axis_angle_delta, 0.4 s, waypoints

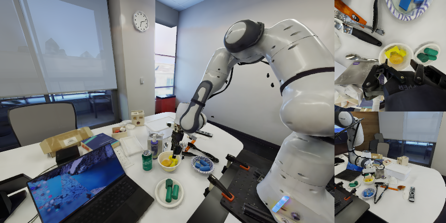R 493 32 98, 5 19 -98, -77 63 8, 81. Camera 87 492 612, 67 -65 -34, -69 -73 3

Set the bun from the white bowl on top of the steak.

position: 2.3 2.5 -3.3; rotation: 0.44 -0.45 0.77 4.4; gripper: 8.1
